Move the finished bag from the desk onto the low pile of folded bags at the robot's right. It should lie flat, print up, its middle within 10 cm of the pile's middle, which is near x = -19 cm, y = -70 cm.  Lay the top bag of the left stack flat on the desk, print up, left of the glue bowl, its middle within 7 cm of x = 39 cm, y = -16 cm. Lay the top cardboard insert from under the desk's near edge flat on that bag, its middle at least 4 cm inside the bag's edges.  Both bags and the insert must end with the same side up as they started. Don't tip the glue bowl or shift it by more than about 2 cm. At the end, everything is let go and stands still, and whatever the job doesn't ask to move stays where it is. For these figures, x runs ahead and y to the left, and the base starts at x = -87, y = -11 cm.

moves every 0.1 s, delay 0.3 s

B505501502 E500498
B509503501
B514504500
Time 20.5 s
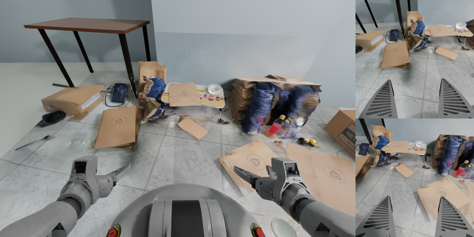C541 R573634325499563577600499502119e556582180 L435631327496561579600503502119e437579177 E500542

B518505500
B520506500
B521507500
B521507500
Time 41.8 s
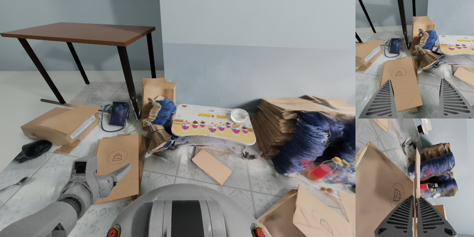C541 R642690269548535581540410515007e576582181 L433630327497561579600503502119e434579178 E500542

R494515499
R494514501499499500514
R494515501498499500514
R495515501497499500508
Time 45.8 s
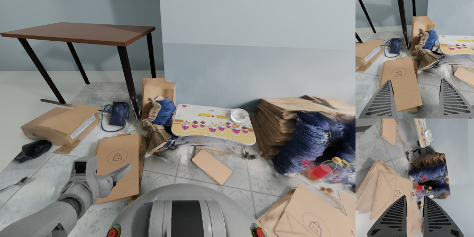C541 R624647251543549576539414533043e556532156 L433630327497561579600503502119e434579178 E500542

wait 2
L501502501e500501501
L503508503500500498500e499503503
L505515506500500495500e498505506
L506522510500499493500e497508509
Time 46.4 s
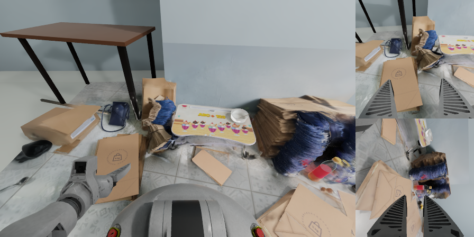C541 R624647251543549576539414533043e556532156 L433631327497562579600503502119e434579178 E500542

L506528513500498491500e496511512
L505532516499497489500e495513515
L502535518499495487500e494515518
L499537521500493485500e494515519
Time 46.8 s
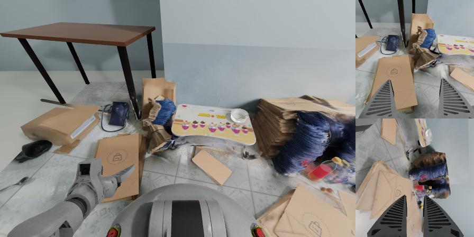C541 R624647251543549576539414533043e556532156 L436638330501562578600494502119e433581180 E500542

L493539522500491484500e494515520
L486539523500488483500e493515522
L478539524500485482500e493515524
L470539523499483481500e493515525
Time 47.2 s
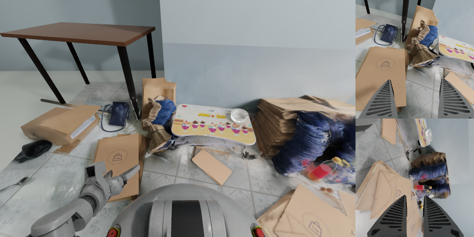C541 R624647251543549576539414533043e556532156 L438653336509562578596474510119e431586187 E500542

L463538522499481480500e493514526
L457538521499478480500e493513527
L452538517498476480500e493512527
L449538513498476481500e493511527
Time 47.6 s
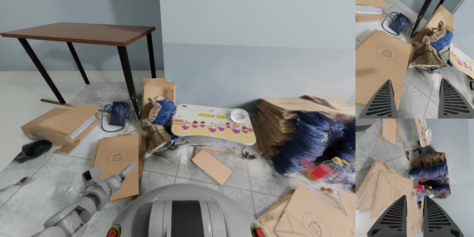C541 R624647251543549576539414533043e556532156 L429670344509561579580449530119e429592196 E500542

L448538508497476482500e493509526
L450538503497475482500e494508525
L453536500497476483500e494507524
L458535496497478484500e495506522
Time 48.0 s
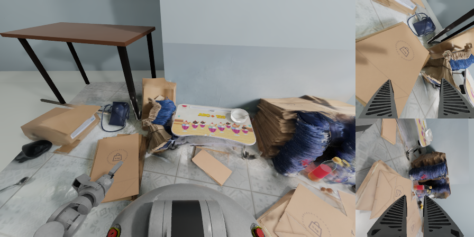C541 R624647251543549576539414533043e556532156 L411685349500562578548431554119e426596206 E500542

L463532494497480486500e495505520
L471528493497483488500e496503517
L477522493498486490500e497503514
L484516494498490493500e498502510
